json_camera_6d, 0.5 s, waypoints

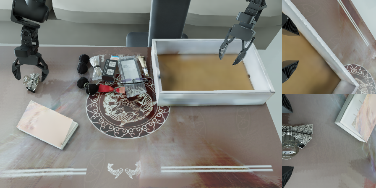R -511 -51 1005, -15 92 37, -98 -8 -19, 94. L 361 -139 897, -32 85 41, -77 -49 42, 50. Camera 864, 3 -54 -84
{"right": {"position": [-0.511, -0.051, 1.005], "rotation": [0.146, 0.387, -0.910, -0.979, -0.079, -0.190], "gripper": 0.094}, "left": {"position": [0.361, -0.139, 0.897], "rotation": [-0.556, 0.181, -0.812, -0.766, -0.490, 0.416], "gripper": 0.050}}

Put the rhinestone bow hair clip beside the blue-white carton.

{"right": {"position": [-0.512, -0.051, 1.004], "rotation": [0.146, 0.388, -0.910, -0.978, -0.080, -0.191], "gripper": 0.042}, "left": {"position": [0.362, -0.139, 0.897], "rotation": [-0.556, 0.180, -0.811, -0.766, -0.490, 0.416], "gripper": 0.051}}
